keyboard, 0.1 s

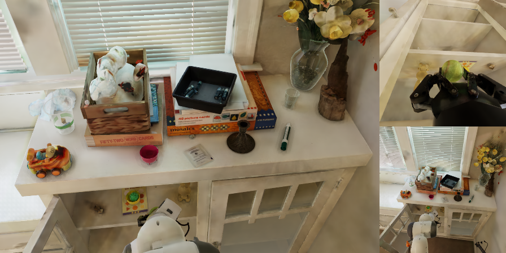R -124 1092 616, -13 76 64, -98 0 -20, 62. Camera 1170, 0 71 71, 100 0 0

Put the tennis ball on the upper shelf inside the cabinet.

> a1 f3 w13 i1 x40
